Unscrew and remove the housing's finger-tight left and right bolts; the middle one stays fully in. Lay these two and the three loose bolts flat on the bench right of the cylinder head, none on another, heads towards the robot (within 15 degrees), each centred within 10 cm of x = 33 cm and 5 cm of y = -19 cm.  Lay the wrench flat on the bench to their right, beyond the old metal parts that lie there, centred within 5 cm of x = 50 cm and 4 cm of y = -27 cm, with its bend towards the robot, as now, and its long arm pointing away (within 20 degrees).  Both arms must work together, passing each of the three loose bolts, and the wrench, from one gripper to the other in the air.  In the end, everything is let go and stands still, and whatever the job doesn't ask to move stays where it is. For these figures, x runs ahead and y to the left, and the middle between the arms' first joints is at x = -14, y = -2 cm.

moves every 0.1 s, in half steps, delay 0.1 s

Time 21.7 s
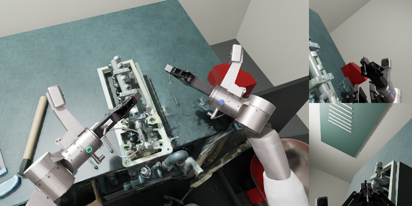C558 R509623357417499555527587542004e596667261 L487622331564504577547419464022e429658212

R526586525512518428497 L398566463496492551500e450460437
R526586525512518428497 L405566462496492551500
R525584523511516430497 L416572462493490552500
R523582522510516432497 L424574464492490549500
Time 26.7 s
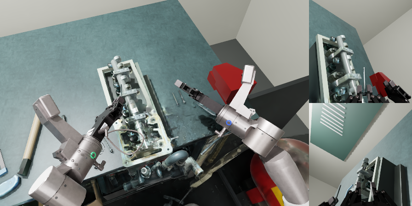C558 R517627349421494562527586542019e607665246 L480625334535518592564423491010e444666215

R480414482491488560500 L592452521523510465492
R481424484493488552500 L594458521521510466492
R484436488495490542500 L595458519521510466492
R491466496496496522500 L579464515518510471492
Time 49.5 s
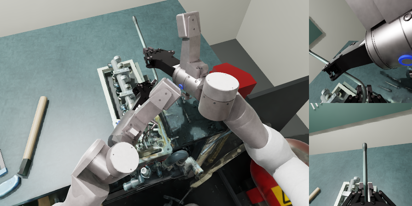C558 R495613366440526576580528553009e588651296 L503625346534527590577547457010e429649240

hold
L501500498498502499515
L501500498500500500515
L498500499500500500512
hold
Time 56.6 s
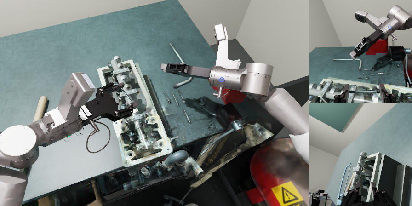C558 R507628362406515532528587542020e620644285 L487620334575526561557521421060e414641225

R513448422485488555500e503546424 L590474552535518497490
R509460435487490547500e491544436 L577482543528516498490
R507466448490492540500 L560484537521512497490
R504484473495496520500 L532490522512506499490
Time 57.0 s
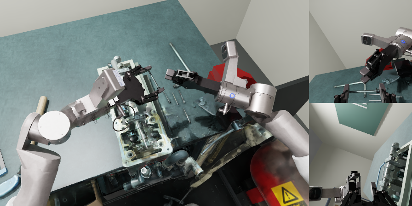C558 R509618348405482524491593534020e622651273 L503616344582512556548537421060e422644237

R502498492 L513496506
L502496501
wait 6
R481496502497502501500
R464492505495502502500
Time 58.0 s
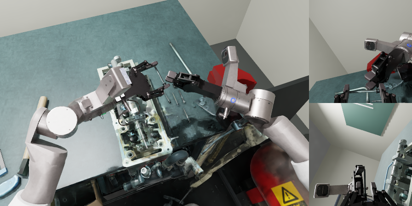C558 R509617346406477524486593532020e620652270 L506615345583510554547540421060e424644239

R458488504
R463488507
R480494506500500500479
R493498501500500500479
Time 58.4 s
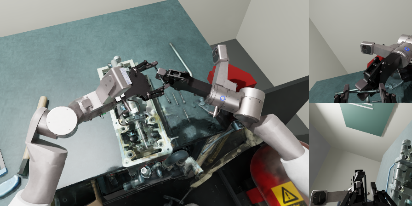C558 R502615347406477524485594530016e616654273 L506615345583510555547540421060e424644240

R499502502501502498488
hold
hold
hold
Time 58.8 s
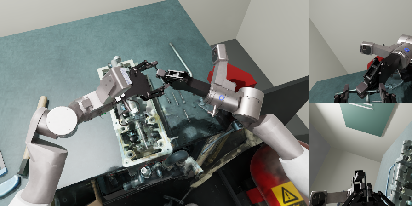C558 R502615347406477525485594531004e615655273 L506615345583510555547540421060e424644240

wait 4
L500500500498500499514
L500500500498500499512
L500500500500500500509
hold
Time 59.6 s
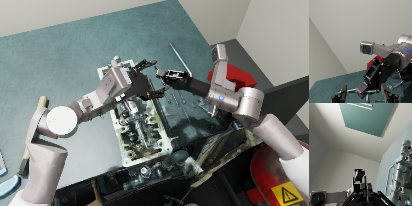C558 R501615347406477525486594531004e615655273 L506615345583510555547539421069e424644239

hold
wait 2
L483498490
L466496479498498499500
R507528499506504483497 L440504476492484494500
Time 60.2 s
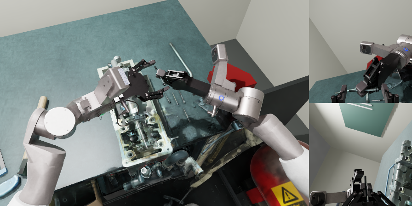C558 R501615347406477525486594531004e616654273 L504615344583510555547539421070e423645237

R513556500512510466497 L425514476483472490500
R522584500519518447497 L406524473476460484500
R528600498524522436497 L397524471475454484500
R529604494526522432497 L396528468473452483500
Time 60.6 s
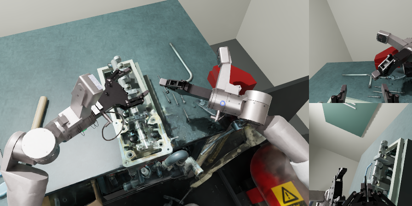C558 R505628348406502533516590540004e622650272 L488617340570511571567525430070e420648224

R528606493523522433497 L397526469473452483500e526538431
R525602490523520433497e506492501 L405524471473458483500e535540450
R525598490523520433497e490506506 L415516475476462480500
R522582491522520440497 L429510482482470482500
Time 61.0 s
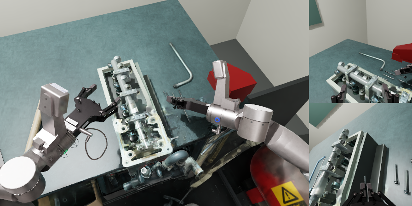C558 R512651348424539553564561547004e627646272 L467622335546520587588503453070e423654212

R518572491521518441497 L445508485484478483500
R520548492522516444497 L470502493491488491500
R521526492525514448497 L490498498e485488490
R515512496520510463497 Le474480485
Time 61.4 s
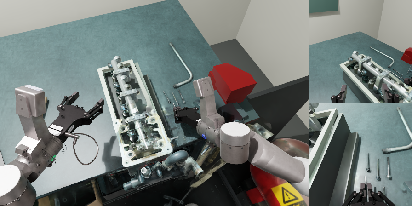C558 R519665348456556570589518542004e621650275 L458623332536524590593491465070e428658211

R505514494512506475497e465528494 L498504499
R503522499506502487497e477524483
R495534496
R501524498498500499514 Le482486491
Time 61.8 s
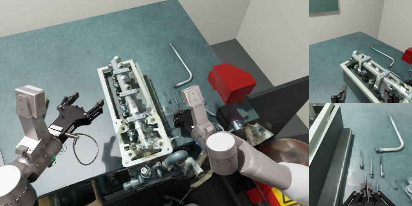C558 R521668348467555576592500539004e615654275 L458623332536524590593492465070e425656209

R499510497500500500513 Le482486491
R501502498500500500510
hold
hold
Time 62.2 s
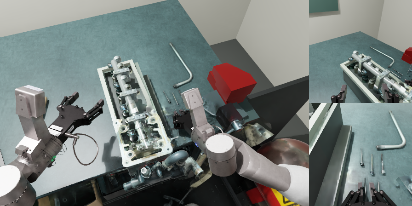C558 R521670347467556576592500540014e616654274 L458623332536524590593492465070e423654208

hold
hold
R499480502502502501516
R498458504502502501516
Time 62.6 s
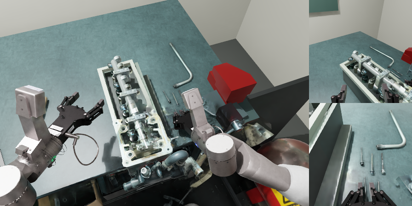C558 R521670347468556576592500539016e616654274 L458623332536524590593492465070e423654208

R491432514512500508511
R488418525523498511500e487510494 Le480482491
R489432523523498509500e487512490 Le477480489
R490450515515500510500
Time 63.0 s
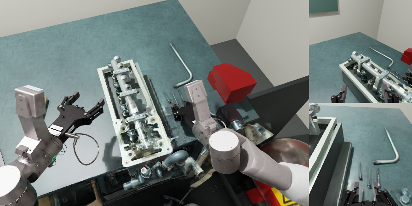C558 R520657351466546582592499539028e614655275 L458623332536524590593491465070e422653207

R494472508508500506500
R498488504
R499496502
hold
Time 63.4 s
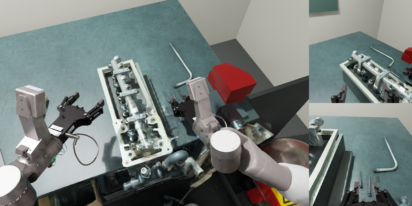C558 R519653352464541584592500539028e613655275 L458623332536524590593492465070e421652207

hold
hold
hold
hold
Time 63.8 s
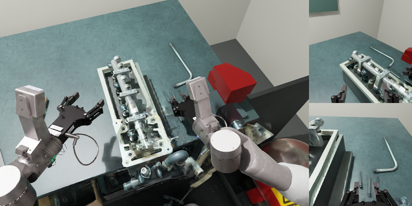C558 R519652352464541584592500539028e613655275 L458623332536524590593492465070e420652207

hold
hold
hold
hold
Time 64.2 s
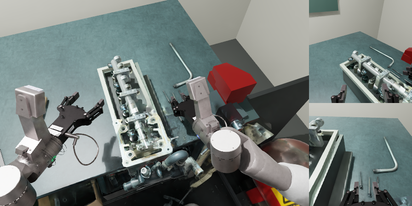C558 R519652352464541584592500539028e613655275 L458623332536524590593492465070e420652207

hold
hold
hold
hold
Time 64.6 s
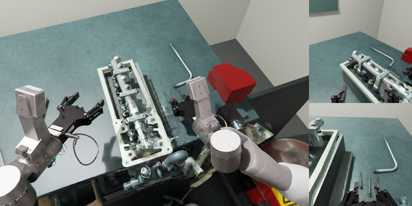C558 R519652352464541584592500539028e613655275 L458623332536524590593492465070e420652207

hold
hold
hold
hold
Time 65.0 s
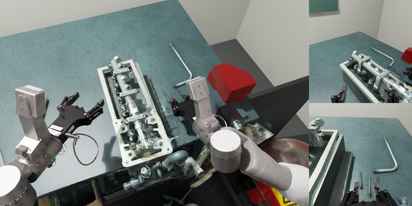C558 R519652352464541584592500539028e613655275 L458623332536524590593492465070e420652207

done
